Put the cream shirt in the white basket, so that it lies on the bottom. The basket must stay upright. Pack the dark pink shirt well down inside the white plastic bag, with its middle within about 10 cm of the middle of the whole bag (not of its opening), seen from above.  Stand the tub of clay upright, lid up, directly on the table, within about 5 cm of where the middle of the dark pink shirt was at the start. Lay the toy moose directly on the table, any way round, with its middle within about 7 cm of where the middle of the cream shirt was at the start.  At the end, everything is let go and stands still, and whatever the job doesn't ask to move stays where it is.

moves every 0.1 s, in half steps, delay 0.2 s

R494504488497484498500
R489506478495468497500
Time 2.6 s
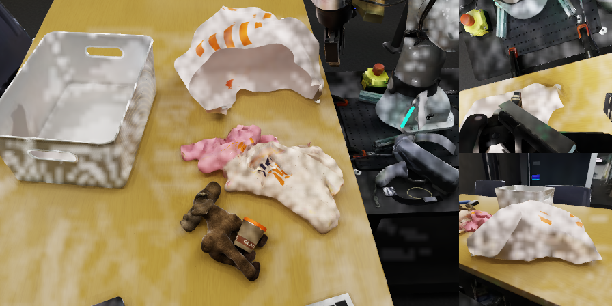C549 R567646455527594523478529407083e660553472

R481508467493452495500
R477508462492446494500
R473508465493442495500
R471506465493440495500
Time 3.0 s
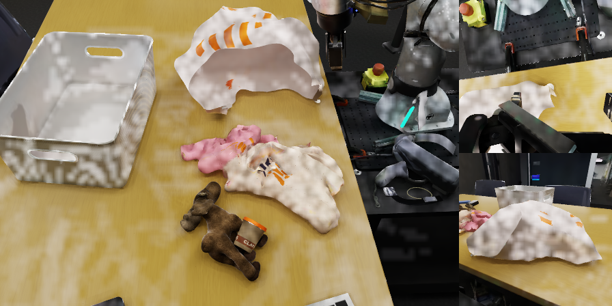C549 R566647451525594524495526404083e659553474

R469504464493440495500
R467502463492440494500
R467502463493440493500
R467502463493440493500
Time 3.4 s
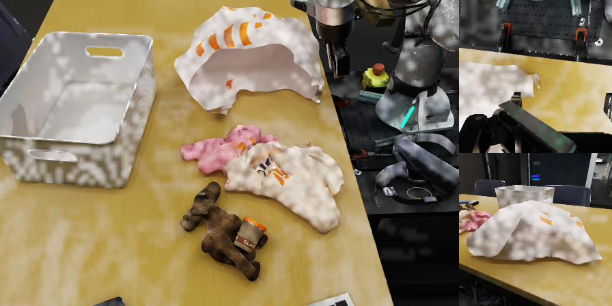C549 R564649445520594526522522405083e656551475

R469504461492440494500
R467504460492440494500
R469502461493440495500
R467502463493440495500
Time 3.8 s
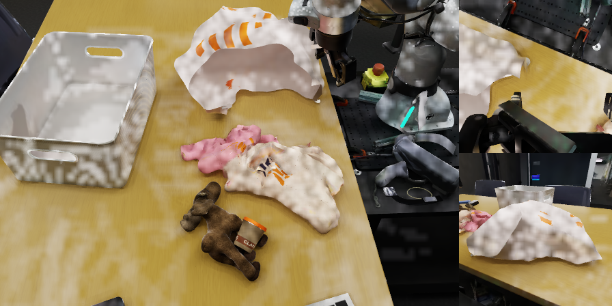C549 R561651439515595527549516414083e652550476

R466502462492440494500
R466502462492440494500
R466502462492440494500
R466502462492442494500
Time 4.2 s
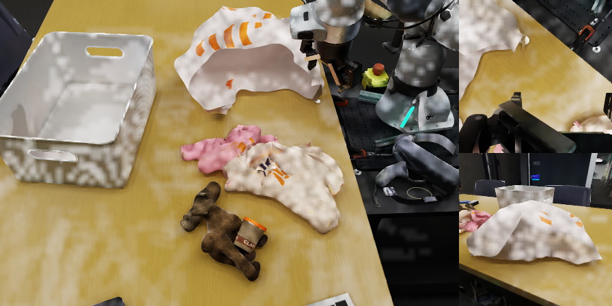C549 R558652434510596527571512431083e649550476

R466502462492442494500
R466504462492442494500
R466504462492440494500
R466504462492440494500
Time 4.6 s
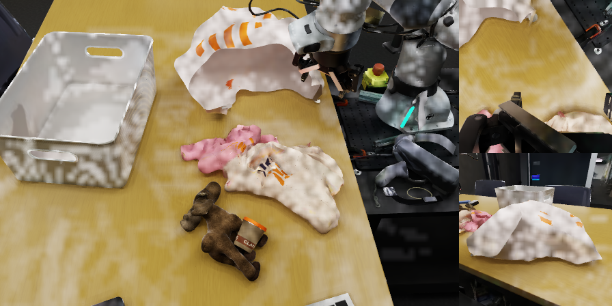C549 R555654428505597525588507453083e646549476

R466504462492440494500
R465502459492440494500
R465502459492440494500
R465502459492440494500
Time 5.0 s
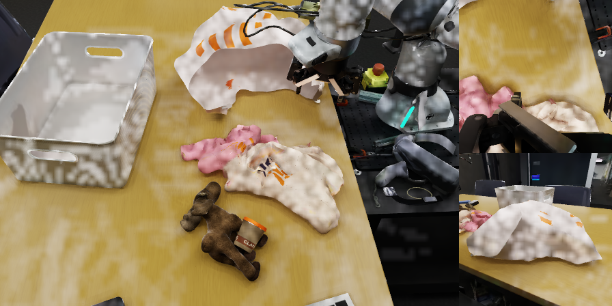C549 R553655423501598521598503480083e642548476

R465504459492440494500
R465504459492442494500
R465504459492442494500
R464504458492442494500
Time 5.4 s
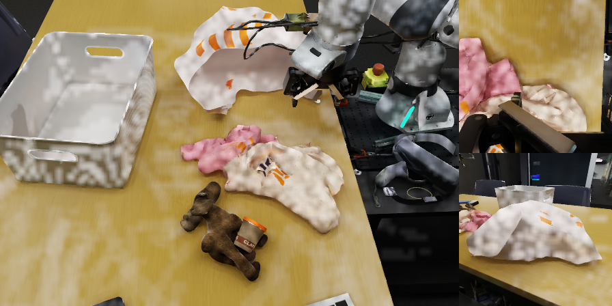C549 R550657417499598517600500508083e639548476

R465504456490440493500
R465504456490440493500
R466504454489440495500
R468506451489442495500
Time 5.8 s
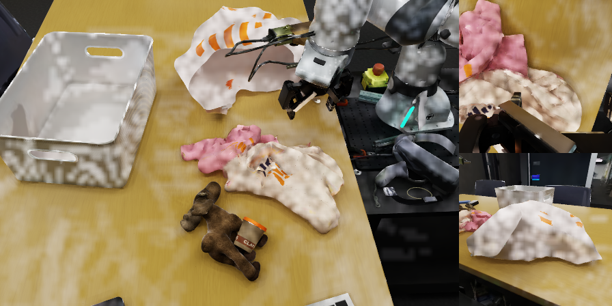C549 R547658412497599513593498536083e634548475

R471506451488442492500
R472506449488442492500
R477502460490458493500
R477500462490462493500
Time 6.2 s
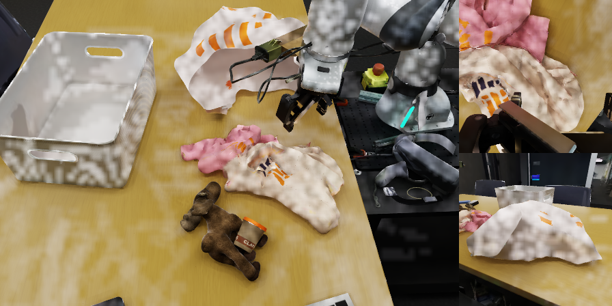C549 R544660407497600509579497561083e630547473

R479500464490464493500
R479500464489464495500
R482498470491474496500
R482498473492476497500
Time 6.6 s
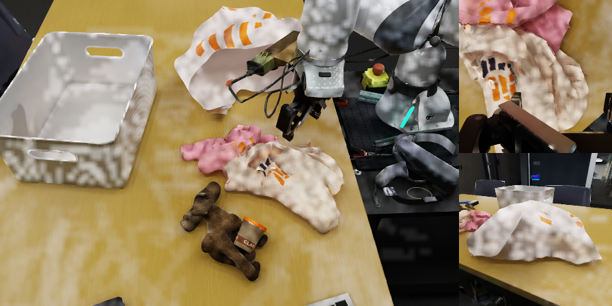C549 R542661403498600506567497574083e627548472

R483498471492476497500
R483498471491474496500
R483498469491472496500
R482498473492478494500
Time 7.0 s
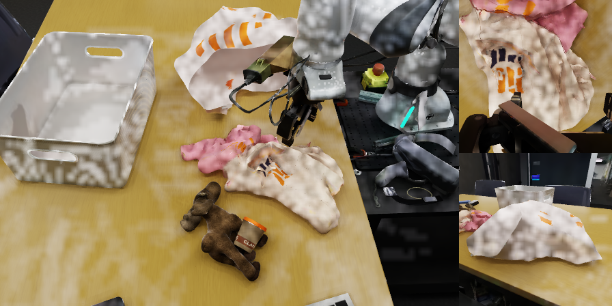C549 R541661401499600504558497581083e625548471

R484498477493484495500
R488496482494490498500
R490494486494494498500
R492494487494496498500
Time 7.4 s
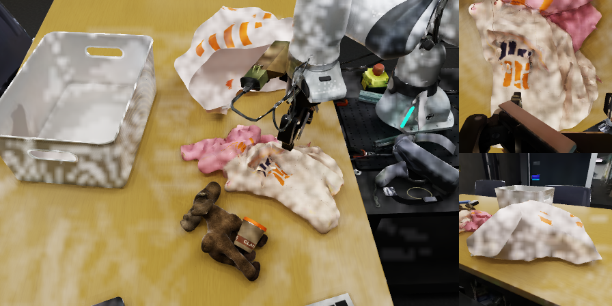C549 R540662399500600503551498586083e623548470

R492492487496496499500
R492494490
R496498492
R498500496
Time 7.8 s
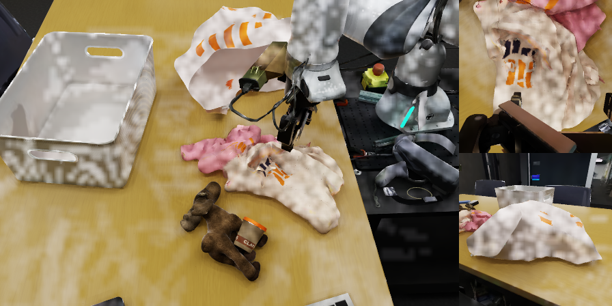C549 R539661398500600501550499587083e623548470

hold
hold
hold
hold
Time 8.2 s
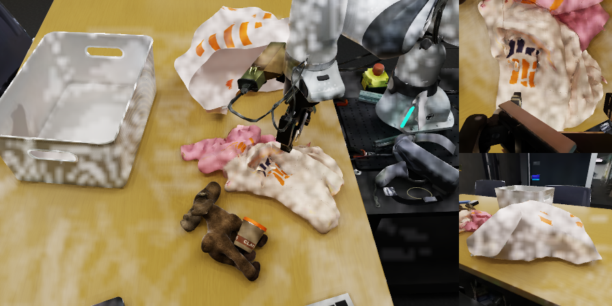C549 R539661398500600501550499587083e622548469

hold
R484510506500486500475
R468522512500470500475
R454532517500458500478
R447538520501454498488
R451544517501458498500
